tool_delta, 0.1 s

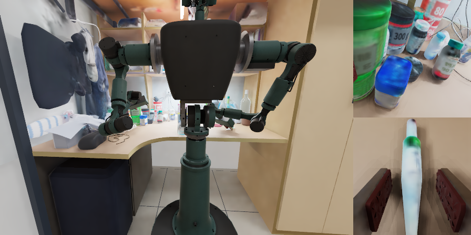R 407 290 992, 64 68 36, 49 0 -87, 34. L -282 131 1071, 8 36 93, 94 -33 5, 86. Camera 304, 0 20 98, 100 0 0

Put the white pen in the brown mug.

R500500500500500500466 L498498501500500500500
